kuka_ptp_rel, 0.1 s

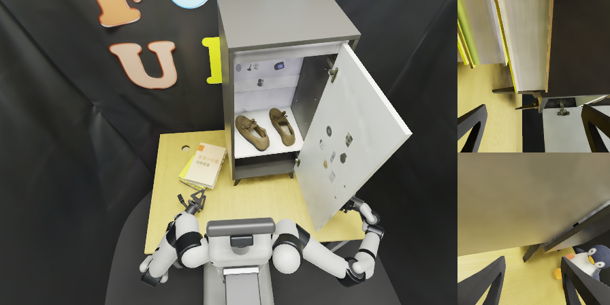R joints 48 67 45 -82 61 -64 -87, 272 -461 271, 61 75 -26, 69 -34 64, 53. L joints 28 47 -7 -103 102 21 -38, 384 171 102, 81 -59 2, -5 -2 100, 89. Camera -195 23 1364, 56 0 -83, -4 -100 -3

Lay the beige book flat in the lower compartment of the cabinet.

R: GRIP(53.9)
L: PTP_REL {A1 -0.36, A2 -0.43, A3 -0.14, A4 0.25, A5 0.75, A6 0.18, A7 0.98}
L: GRIP(89.8)
